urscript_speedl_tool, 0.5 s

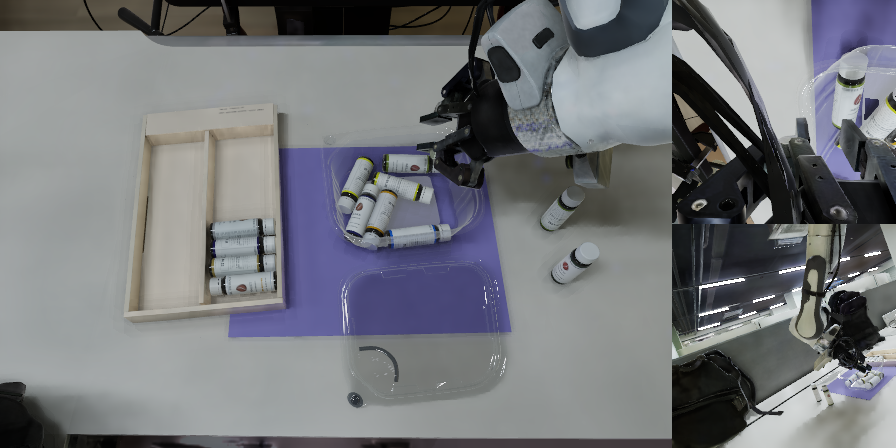R 109 473 352, -42 80 44, -12 42 -90, 25. Camera 553, -1 90 44, 100 1 0

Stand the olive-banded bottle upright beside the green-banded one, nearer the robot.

speedl(in_tool([0.000, 0.000, 0.001, 0.00, 0.00, 0.00]), a=5)
rq_move(176)
